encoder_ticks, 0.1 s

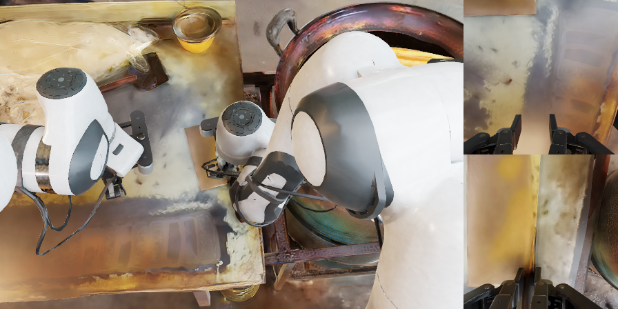R joints 11 27 9 -140 -44 174 45, 442 -18 20, 16 6 -99, 31 -95 -1, 17. L joints 5 -15 -11 -165 -4 150 70, 345 219 149, -1 0 -100, -95 -31 1, 38. Camera -3 -42 970, 47 3 -88, 6 -100 0
2178,2358,2154,459,1544,4031,2560,17,2106,1876,1919,169,2000,3755,2840,38

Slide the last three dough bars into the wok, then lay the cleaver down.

2178,2358,2155,461,1545,4030,2560,4,2106,1876,1919,169,2000,3755,2840,37
